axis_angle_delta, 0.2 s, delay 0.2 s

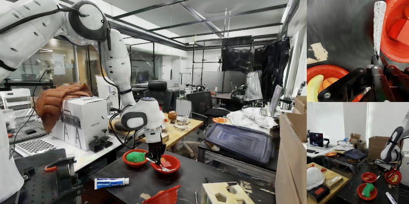R 580 -17 123, 16 3 -99, 97 15 17, 7. Camera 168 -564 577, 56 80 -20, 82 -57 0

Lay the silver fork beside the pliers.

position: 8.5 -10.7 -0.8; rotation: 0.15 -0.69 -0.71 0.6; gripper: 0.0
